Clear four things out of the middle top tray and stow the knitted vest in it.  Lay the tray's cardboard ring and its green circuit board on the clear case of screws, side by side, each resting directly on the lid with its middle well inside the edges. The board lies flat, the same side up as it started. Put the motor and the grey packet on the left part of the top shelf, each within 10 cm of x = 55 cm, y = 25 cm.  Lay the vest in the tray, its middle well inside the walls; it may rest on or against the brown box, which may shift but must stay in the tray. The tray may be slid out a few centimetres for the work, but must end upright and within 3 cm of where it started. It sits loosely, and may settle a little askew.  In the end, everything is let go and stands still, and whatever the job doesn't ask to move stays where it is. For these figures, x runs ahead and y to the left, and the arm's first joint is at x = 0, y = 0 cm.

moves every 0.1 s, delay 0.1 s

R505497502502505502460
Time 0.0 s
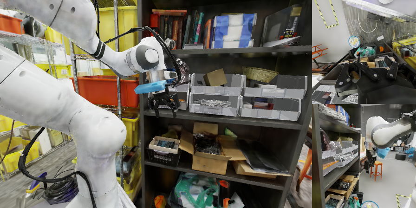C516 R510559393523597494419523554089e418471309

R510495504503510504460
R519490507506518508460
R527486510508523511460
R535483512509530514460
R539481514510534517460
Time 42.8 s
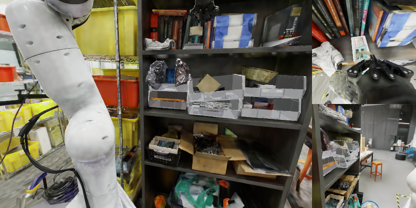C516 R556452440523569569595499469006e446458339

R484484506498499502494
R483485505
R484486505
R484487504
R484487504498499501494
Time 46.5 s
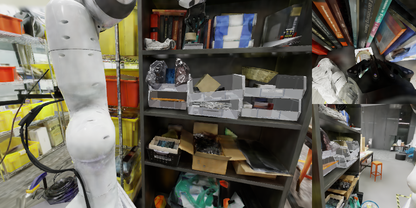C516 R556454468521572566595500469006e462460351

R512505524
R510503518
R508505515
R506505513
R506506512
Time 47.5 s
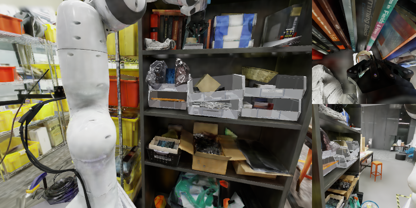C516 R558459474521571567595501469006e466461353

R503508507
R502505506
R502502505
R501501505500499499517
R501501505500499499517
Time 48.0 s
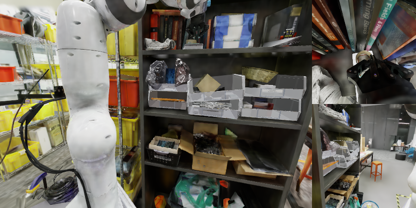C516 R559461475521572567595501469006e466462354

R501501505500499499516
R502501504500499499508
R503501503
R503501502
R503500501
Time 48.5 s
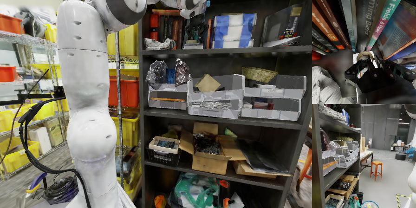C516 R559462476521571567595501470023e466462354

R502499500
R502498500
R501497500
R500497500
hold
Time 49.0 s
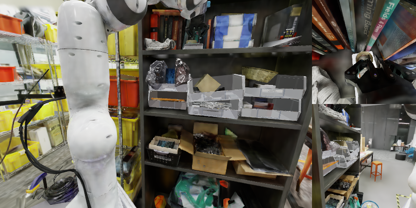C516 R559461476521571567595500470023e467462354

hold
hold
hold
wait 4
R497490493
R495480487
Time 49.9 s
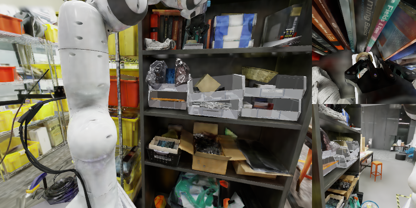C516 R559461476521571567595500470023e467462354

R493472477
R491469468499501501500
R489480451496501502500
R486491437494501503500
R484500425492500504500
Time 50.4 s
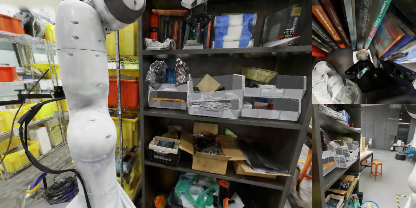C516 R558452465522574564595499469023e464461351

R482506419492500505500
R481511417491500505500
R480514417491500505500
R482523425490496502540
R485531434488493500540
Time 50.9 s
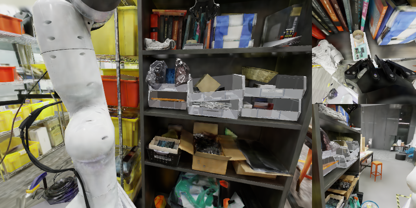C516 R556452438519581555595498469024e457459344

R490541448484486496540
R495549458480481492535
R499555467478478489526
R502558471477476488518
R502559474477475487509
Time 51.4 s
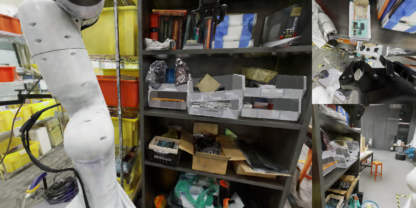C516 R556468419517592536599484494069e451458341

R502558475477474487500
R503556476478474486500
R503556476478474485500
R503556476478474484500
R503557475478474484500
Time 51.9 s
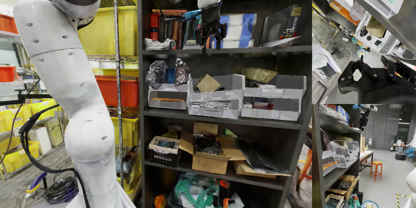C516 R561488410523596514591474532070e448458340

R501558478479473485500
R500559480481472487500
R498562486485468491500
R497564490489465495500
R497565494492464498500
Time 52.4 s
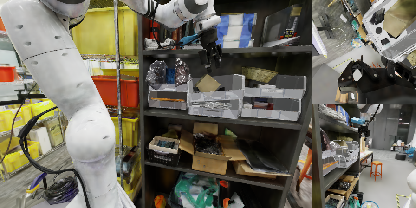C516 R564509406532595502568476569070e444459338

R498564495494464500500
R497558498495467500500
R497552501497470501500
R498542507497479501500
R500535511497486502500
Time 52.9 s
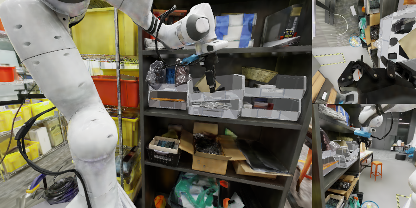C516 R565530405529596505537485592070e446458337

R501527515497492501500
R503521516497495501500
R505513516498497500500
R506506515
R507502515
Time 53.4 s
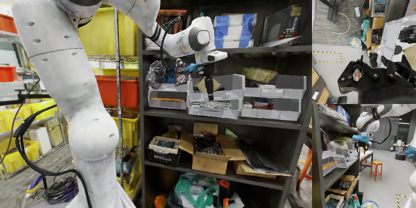C516 R565538409525597503531489594070e450458340

R507500514
R505500510
R503500507
R502501504
R501500503
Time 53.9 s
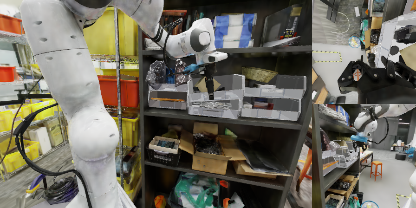C516 R567537412525597503530489595070e453458341

R501500503
R501500503
R501501503
R500501503
R500501503
R500501503
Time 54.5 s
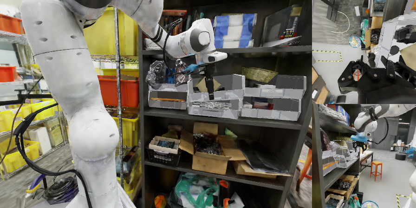C516 R567537412526597502530490595069e453458341

R500501503
R500501503
R500501503
R501501506
R502501508
R502501509
R503501511
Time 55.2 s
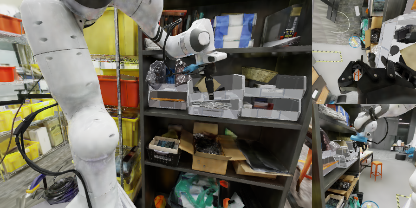C516 R567537412526596502531490595069e453458342

R504501514
R505501514
R504501513
R504501511
R503502510
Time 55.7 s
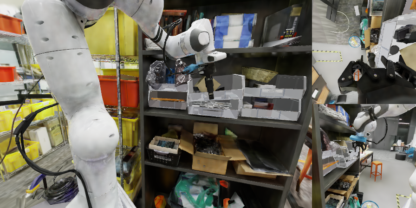C516 R567537414527596502531489595069e453458342

R503502509
R503502509
R503502509
R503502508
R503502508
R502502508
R502502508
R503502508
R503502508
R503502508
R501501502
R499501495503500499500
R500494492505501499500
R502487489507501498500
R503476489510502497500
R504467490511502497500
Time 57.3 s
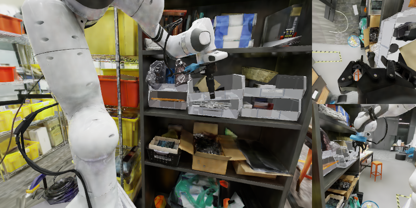C516 R569535413529596505532485593069e453458342

R512469491510502497500
R521473493509502498500
R532482496507502498500
R537490499506502499500
R532497501504501500500
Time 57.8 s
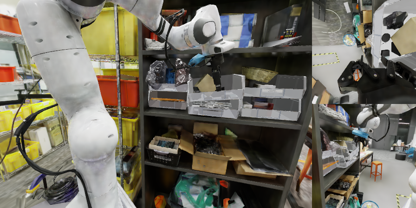C516 R577525412534593513537474589069e453458341

R530502502
R527503501502500501500
R525503500
R519502499
R516502498501500501500
